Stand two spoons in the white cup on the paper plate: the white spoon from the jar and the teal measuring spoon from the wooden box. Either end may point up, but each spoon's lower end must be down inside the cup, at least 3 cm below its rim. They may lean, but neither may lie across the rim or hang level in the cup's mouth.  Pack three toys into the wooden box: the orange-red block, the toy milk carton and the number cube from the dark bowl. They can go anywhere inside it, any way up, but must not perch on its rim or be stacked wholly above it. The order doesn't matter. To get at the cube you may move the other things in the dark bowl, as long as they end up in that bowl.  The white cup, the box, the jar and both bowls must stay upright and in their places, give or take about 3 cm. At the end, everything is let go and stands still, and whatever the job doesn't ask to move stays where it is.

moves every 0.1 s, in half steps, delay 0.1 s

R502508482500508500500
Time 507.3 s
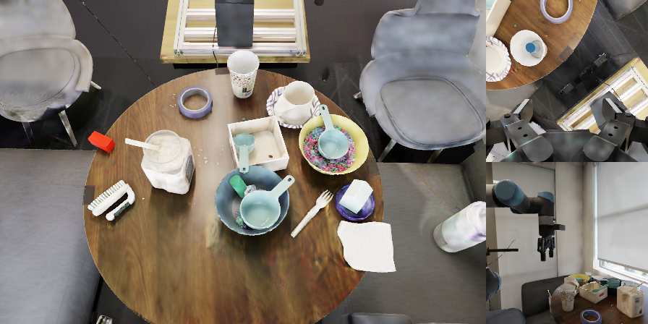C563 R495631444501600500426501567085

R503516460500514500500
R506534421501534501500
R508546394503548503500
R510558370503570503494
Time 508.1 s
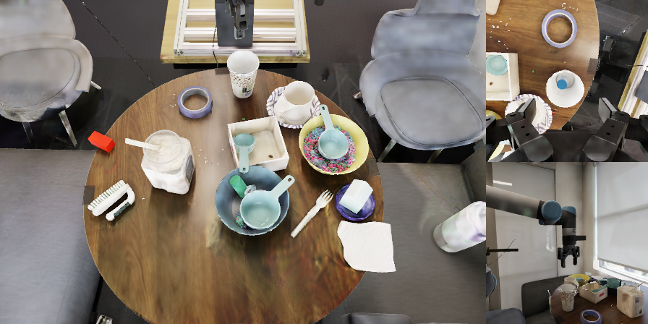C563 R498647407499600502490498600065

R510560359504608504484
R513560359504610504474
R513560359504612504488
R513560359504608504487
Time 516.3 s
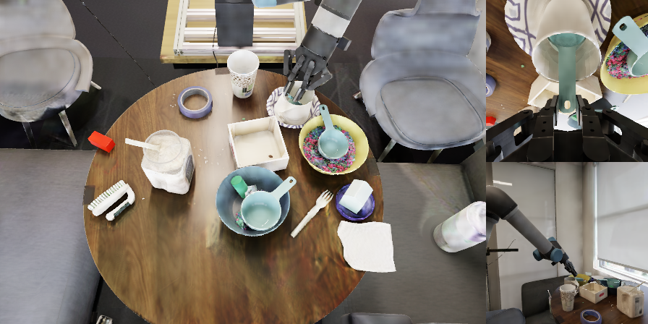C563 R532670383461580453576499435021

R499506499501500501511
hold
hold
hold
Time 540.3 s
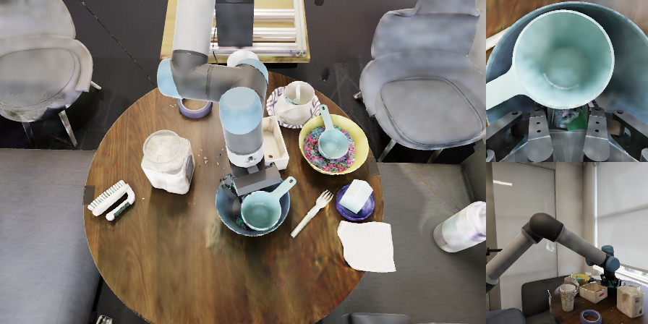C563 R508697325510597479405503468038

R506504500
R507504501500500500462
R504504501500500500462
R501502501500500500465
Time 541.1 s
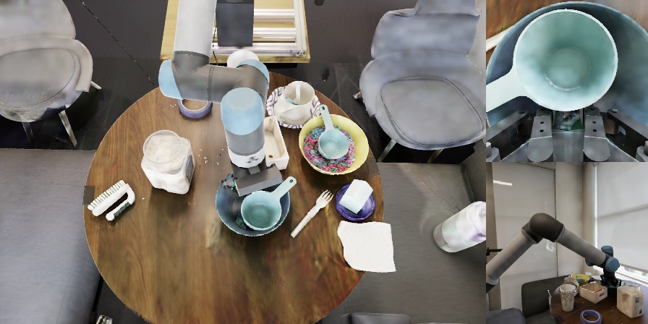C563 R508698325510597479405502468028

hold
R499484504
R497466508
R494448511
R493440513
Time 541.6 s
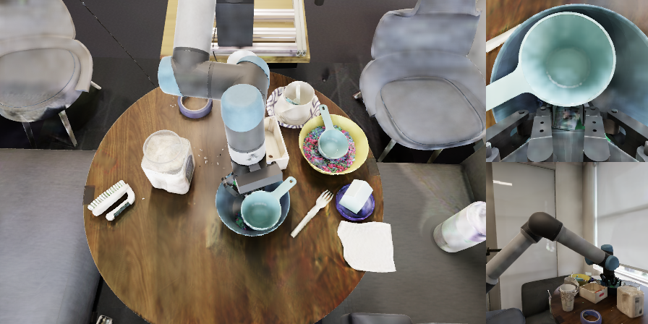C563 R508694327510597480405502467028

R490434513
R490432513
R487428541500506511490
R488426571500512523490
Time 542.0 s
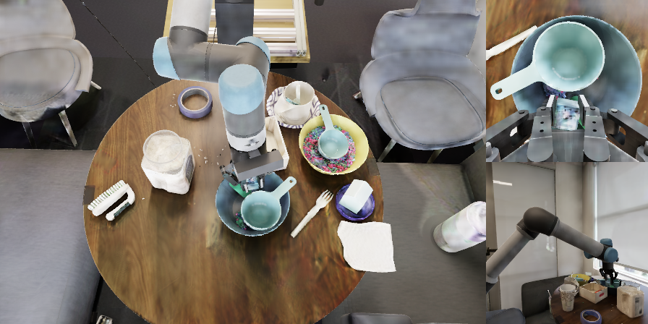C563 R508684329509598480405502468028

R488444613501518538490
R490464633501522544490
R492492637501520544490
R493504622500518537490
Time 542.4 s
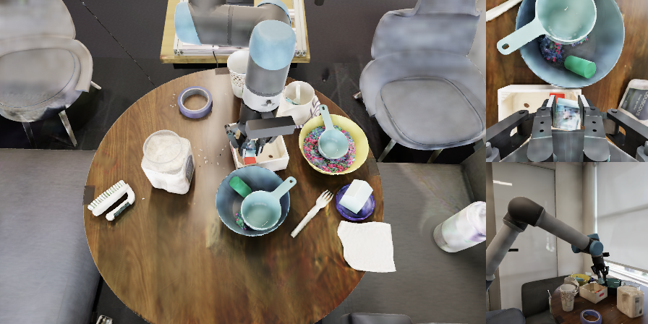C563 R506677349485597482404481478028

R495516586500512523490
R495520561500508514490
R497510528499504507490
R498502510
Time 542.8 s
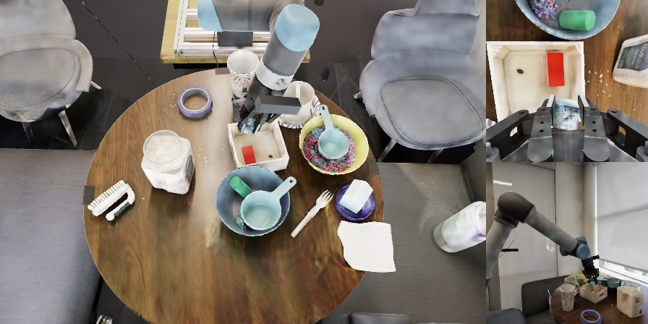C563 R505680365470594484407467484028

R499492499
R500494497
R499494499
R500494497
R499496499
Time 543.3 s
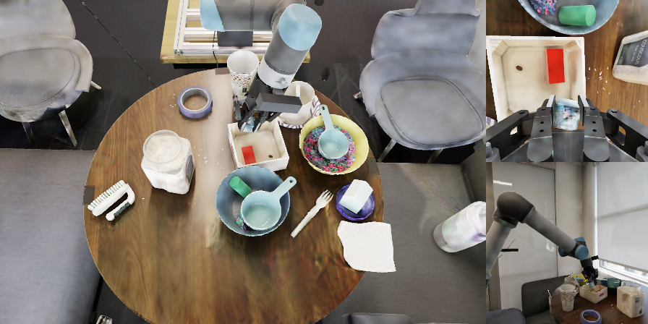C563 R505680366468594484407466485028

hold
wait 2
R499518499500500497490
R499536499
R499560499
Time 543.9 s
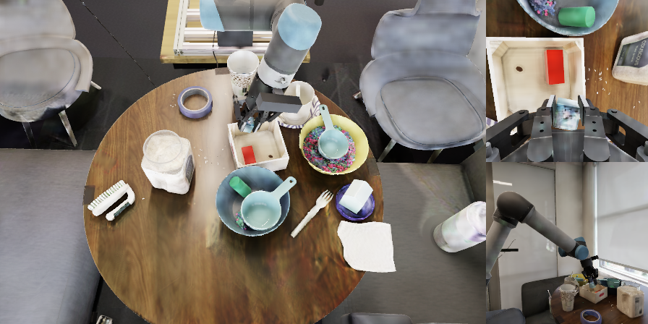C563 R505682365469594483407467485028

R500570500
R499566501
R499556501
R500542503
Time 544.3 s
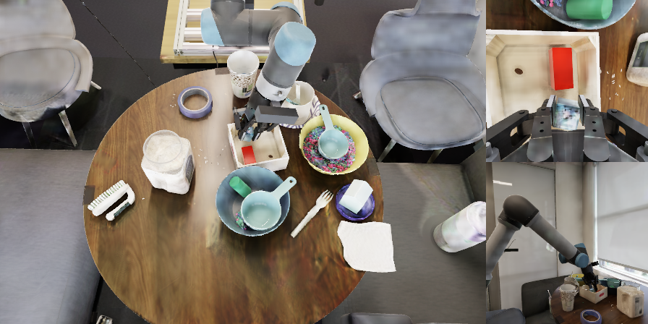C563 R505691365470594483407467485028

R500538503
R500524503
R500516503
R500510503503498500514
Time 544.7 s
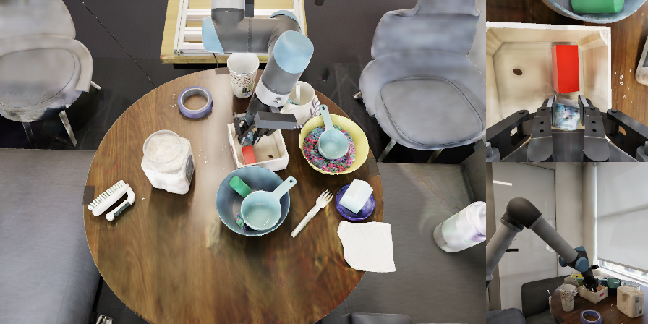C563 R505696365470594483407467485028

R500508503501498499511
R499506501501500499511
hold
hold
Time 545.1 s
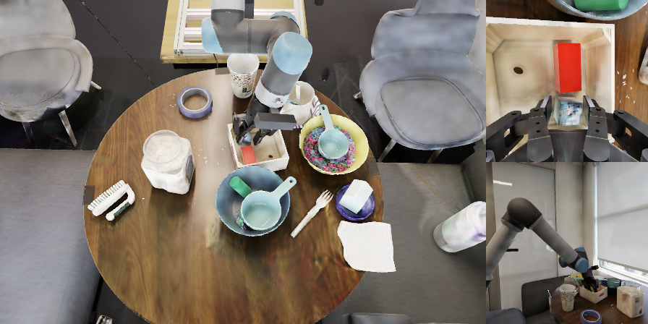C563 R505697365470594484407468485039

hold
hold
R500480500
R500460500
R500428500
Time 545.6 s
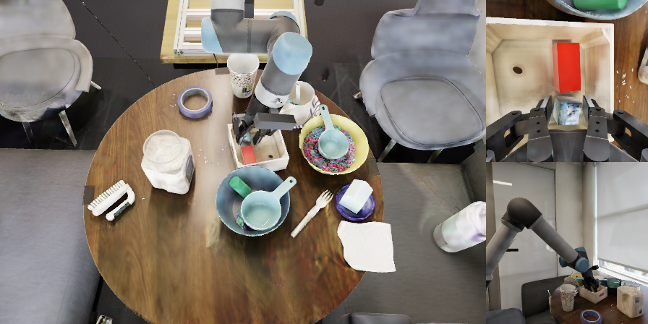C563 R505695365470594484407468485039

R500410497
R533406476503490497500
R567414457506482494500
R607442435510470490508
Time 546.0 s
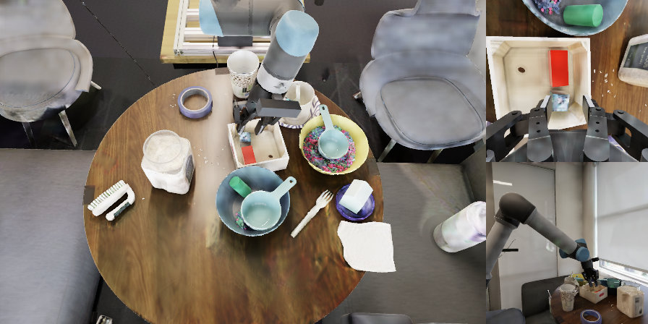C563 R508682363471595485407469481039

R622466428511466489508
R632492421514458486524
R634500422516456485517
R635506424517452486528
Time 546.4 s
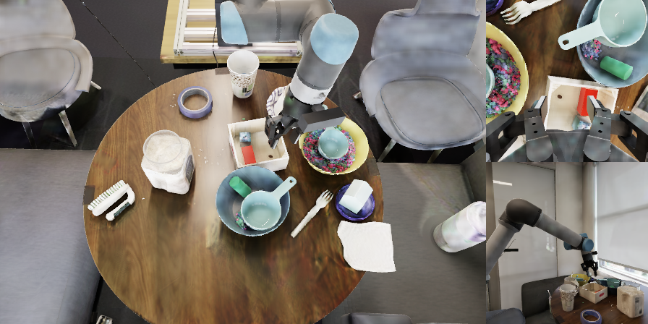C563 R531676348483598487413479456062

R637508425517452486515
R637510425517454486513
R635512426516458485500
R624518432514466489500
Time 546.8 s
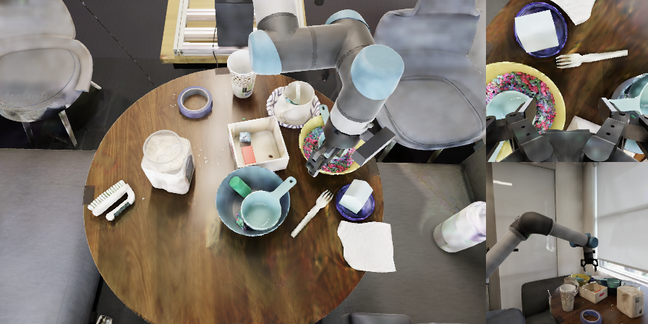C563 R555677334495600495427493432078

R612524440510470490500
R577534461509480494500
R550542479504486496500
R520530495504494499500
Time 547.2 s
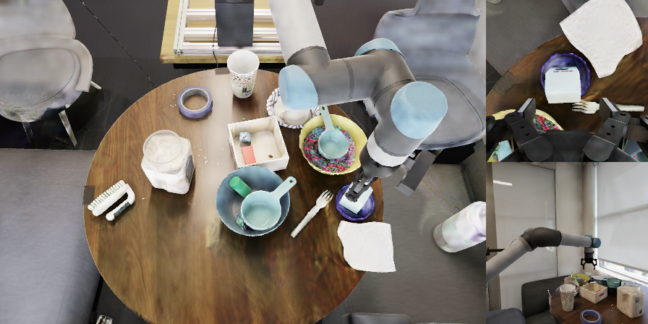C563 R570682326500600500438500422078

R513514499
R507500501
R506502503
R506502503
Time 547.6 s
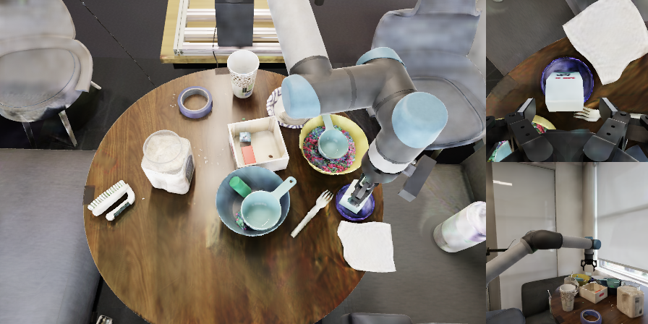C563 R571684325500600500439500421078

R504500501
R504500501
hold
hold
hold
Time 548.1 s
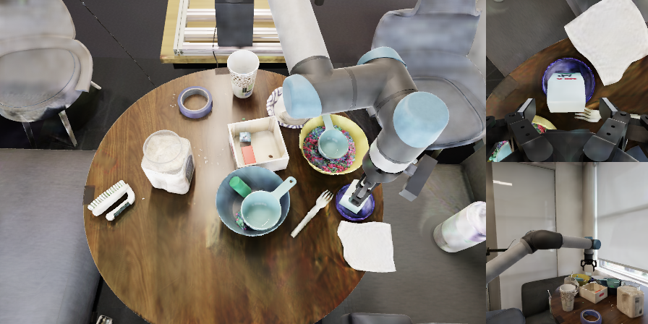C563 R571684326500600500439501421078

hold
R501514501499498501500
R503526503499496501500
R501536501
R500534500
R500530500
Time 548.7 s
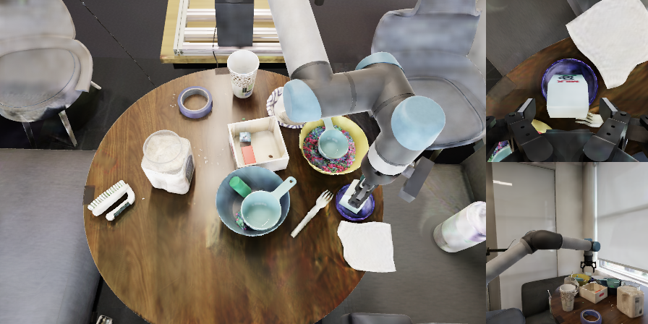C563 R571689326500600500440500420078

R499524501
R500512500
R499506501
R499502499
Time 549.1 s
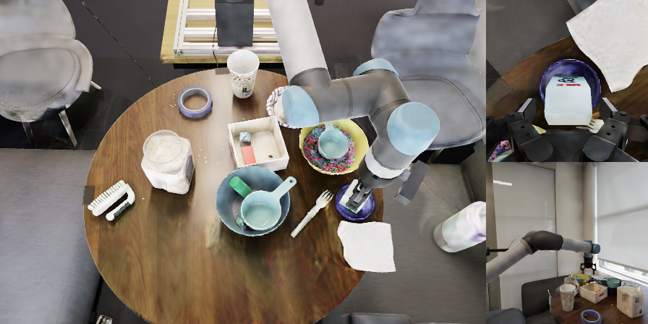C563 R572692326500600500440500420078

hold
R499500499500500500460
R497500500500500500460
R499500499500500500460
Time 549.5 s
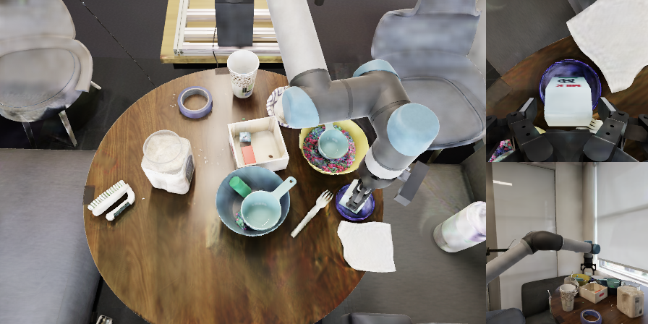C563 R572692326500600500440500420067

R499498499500500500460
R499498499500500500460
R499500501500500500460
R499498499500500500460
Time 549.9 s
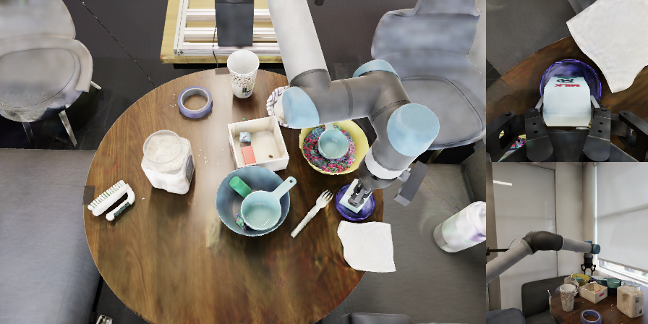C563 R572692326500600500440500420048

hold
hold
hold
hold
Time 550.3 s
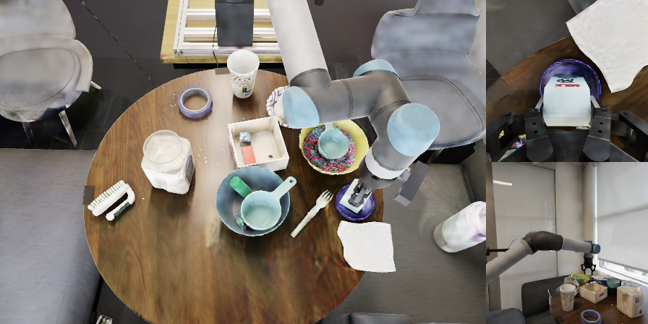C563 R571692326500600500440500420048

hold
R500480500
R500458500
R489422489500492500490
R478398477500484500490
R434394481499468499490
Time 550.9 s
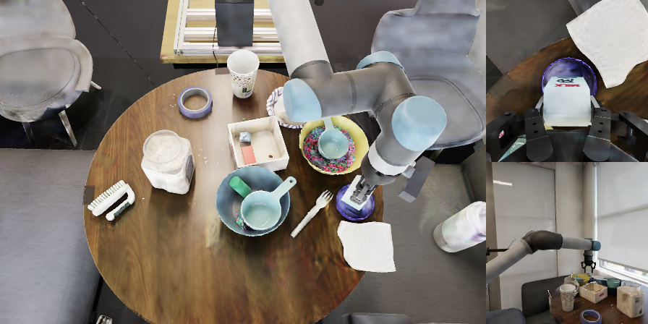C563 R570681324500600500444500417048

R400410495500460500490
R372438533500448500490
R375452558500444500490
R379474591499440499490
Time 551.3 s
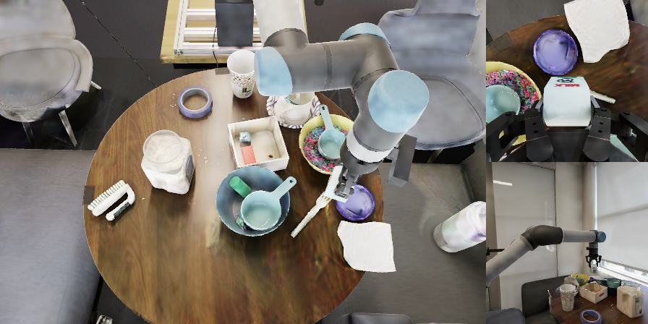C563 R553670326500600501466501406048

R386478598499440499490
R393494611497442500490
R398502614499444501490
R413514605499454501490
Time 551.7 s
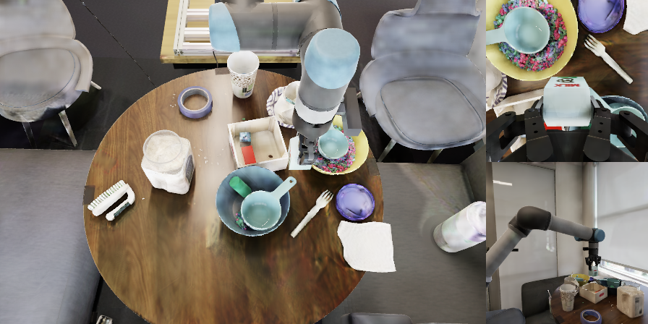C563 R532668345500600501502501400048

R424518594500462500490
R446524567499476499490
R458524549499484499490
R480514522499494499490
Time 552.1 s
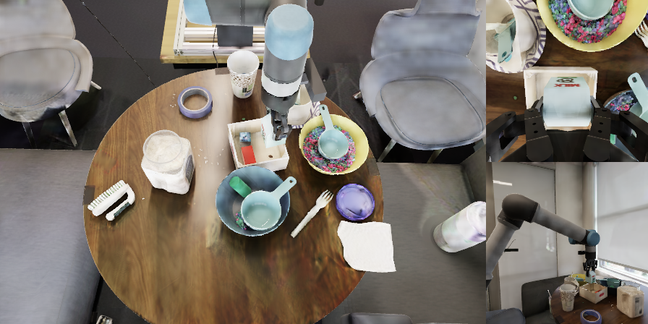C563 R520672360500600500524500403048

R491504511
R500494500
R500496500
R500496500
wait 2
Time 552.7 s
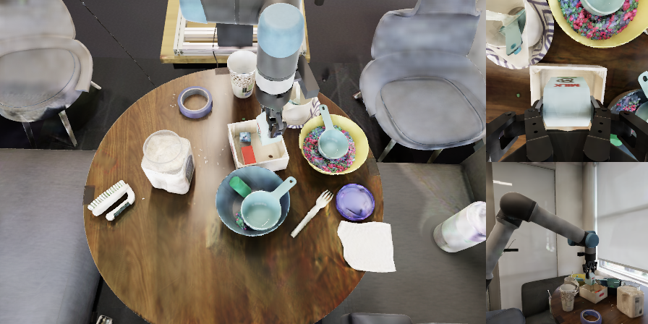C563 R518673362501600500526500403048

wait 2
R500518500
R499536499
R499558499
R500568500
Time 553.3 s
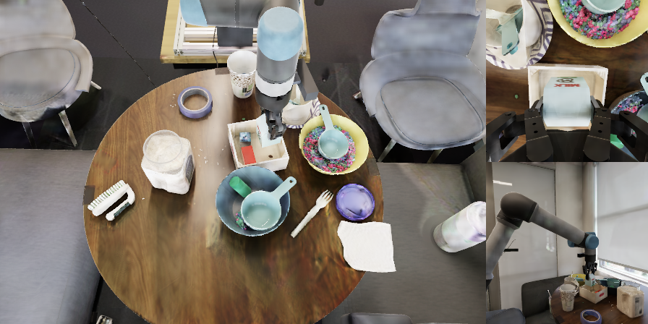C563 R518677362501600500526500403048

R500566503
R500556503
R500542500
R500538500
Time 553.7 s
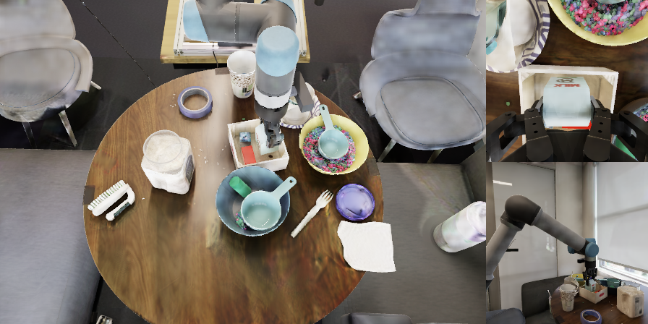C563 R518687362501600500526499403048

R500526500
R500516503
R501508501501500501514
R501508501501500501511
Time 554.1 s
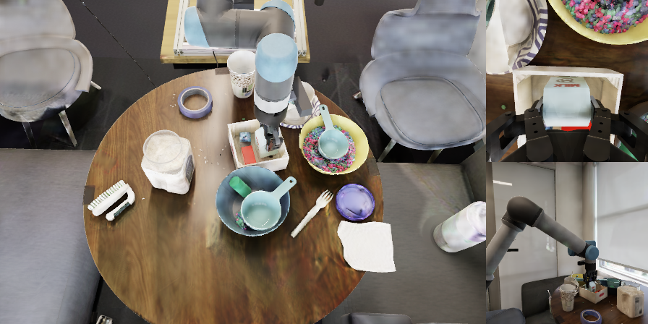C563 R518689362501600500526499403048

R501506501501500501511
R501506501
R501504501
hold
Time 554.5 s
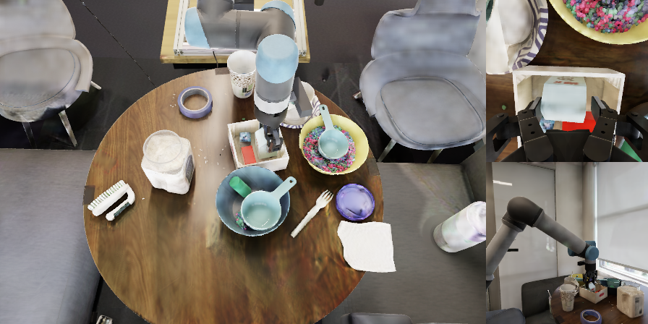C563 R517690362500600500526500403059

hold
hold
R500484500
R500466500
R501432499
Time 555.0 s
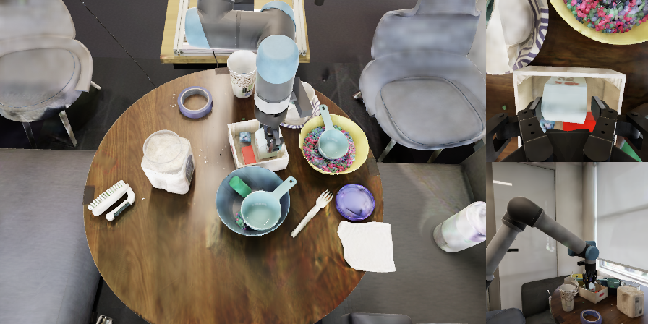C563 R518688363500600501526501403059

R501408499
R501392499
R500390500
R499410499
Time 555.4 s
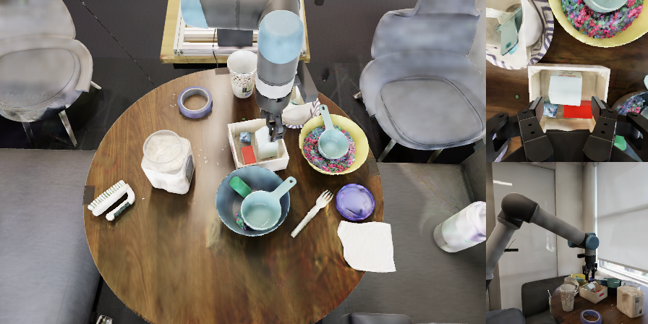C563 R518674363500600501526501403059

R499430499
R499462499
R500480500
R500492500
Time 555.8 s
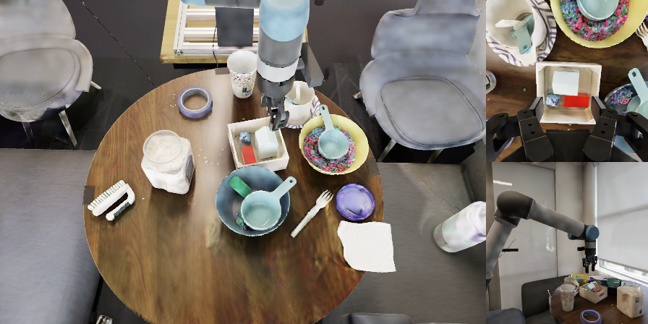C563 R518664363500600501526501403059

R499492499
R499492499
R499492499
R500496500
hold
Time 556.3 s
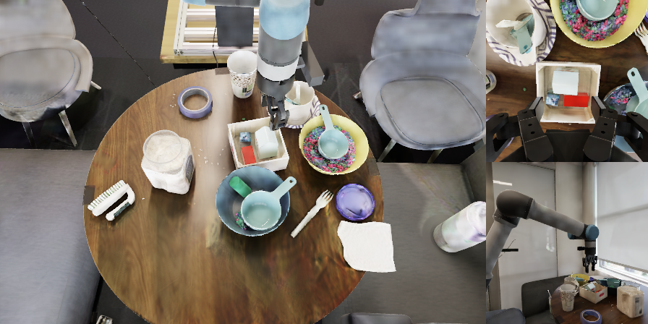C563 R518664362500600500526500403059

hold
hold
hold
hold
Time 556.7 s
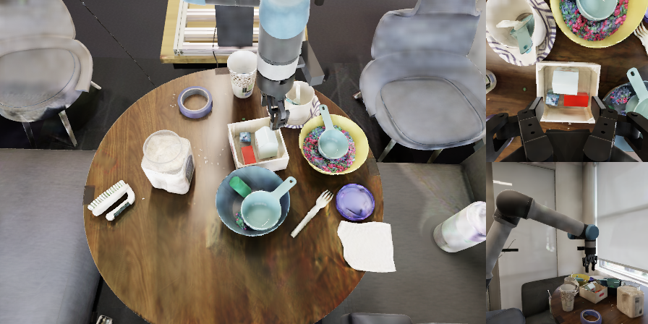C563 R518663362500600500526500403059

hold
hold
hold
hold
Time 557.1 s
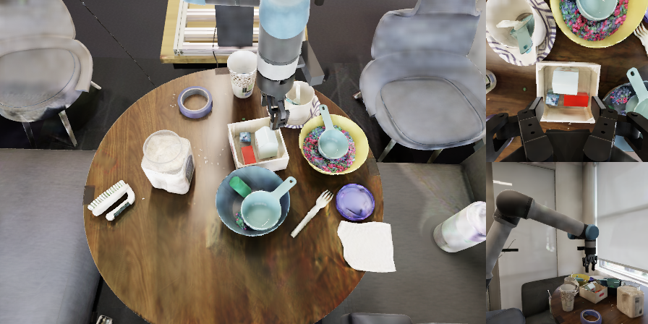C563 R518663362500600500526500403059

hold
hold
hold
hold
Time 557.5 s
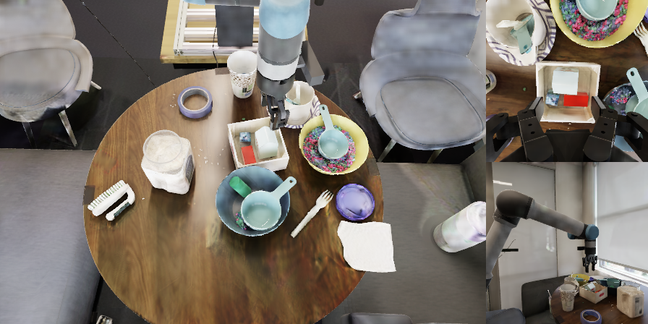C563 R518663362500600500526500403059

done
